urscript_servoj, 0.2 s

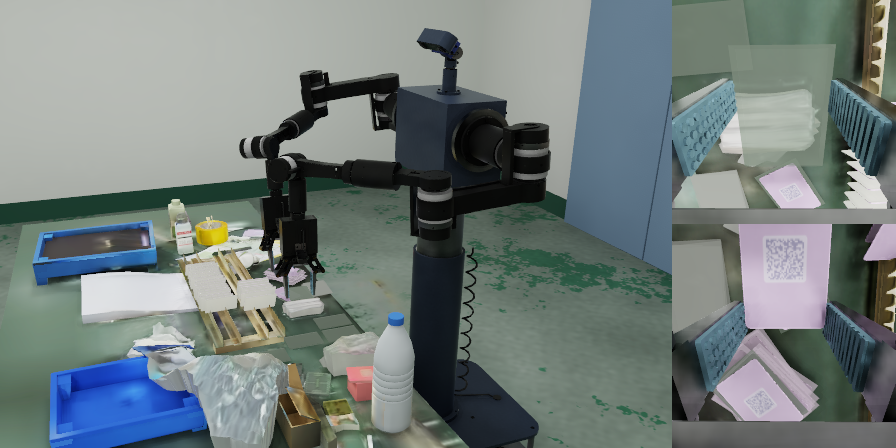R joints -8 78 -58 94 75 -45, 473 -74 78, 0 23 -97, 100 -1 0, 53. L joints 4 90 -46 96 -90 48, 480 115 79, 2 7 -100, 100 -8 1, 62. Camera 954 1670 866, -33 -88 -34, -94 35 0
servoj([-0.1384, 1.3605, -1.0105, 1.6354, 1.3090, -0.7884]) # right
rq_move(95) # right
servoj([0.0666, 1.5768, -0.8046, 1.6758, -1.5668, 0.8335]) # left
rq_move(68) # left

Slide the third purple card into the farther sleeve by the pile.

servoj([-0.1562, 1.4595, -0.9159, 1.6220, 1.3083, -0.7803]) # right
rq_move(111) # right
servoj([0.0724, 1.6051, -0.7718, 1.6767, -1.5760, 0.7691]) # left
rq_move(82) # left
